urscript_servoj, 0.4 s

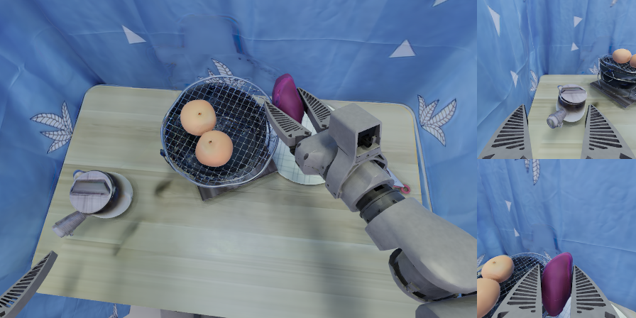R joints -69 -23 -1 -128 22 -38 15, 560 -101 241, 79 48 -37, 49 -87 -9, 62. L joints 130 -4 -27 -129 -20 -12 -24, 230 381 185, 90 0 -44, 0 -100 0, 118. Base. Camera 301 -57 679, 29 8 -95, 10 -99 -5
servoj([-1.2066, -0.4091, -0.0227, -2.2423, 0.3822, -0.6670, 0.2559]) # right
rq_move(124) # right
servoj([2.2616, -0.0638, -0.4742, -2.2515, -0.3485, -0.2040, -0.4139]) # left
rq_move(4) # left
set_base([0.000, 0.000, 0.0000])

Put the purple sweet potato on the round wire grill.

servoj([-1.0861, -0.4999, -0.1594, -2.1490, 0.3730, -0.6322, 0.4019]) # right
rq_move(202) # right
rq_move(0) # left
